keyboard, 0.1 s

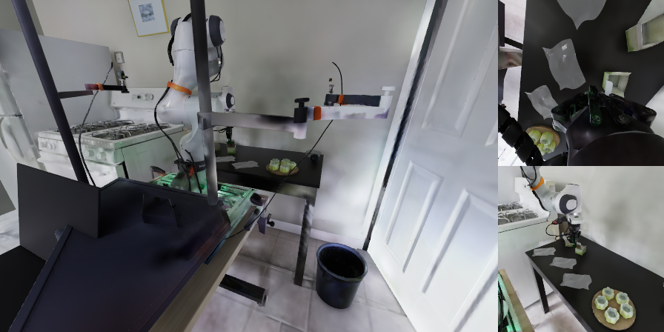R -131 347 1281, 1 100 -3, 4 3 100, 0. Camera 446, 0 38 93, 100 0 0

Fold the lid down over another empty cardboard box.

> d1 w15 x1
